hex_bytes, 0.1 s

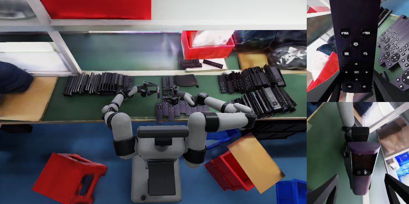R 79 977 556, -95 22 24, -3 -79 61, 63. L 33 1042 638, 100 -1 2, 2 78 -62, 41. Camera 1194, 1 89 45, 100 -1 0

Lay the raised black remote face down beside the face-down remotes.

7FB8037FD800800800499800800800800800800AAA
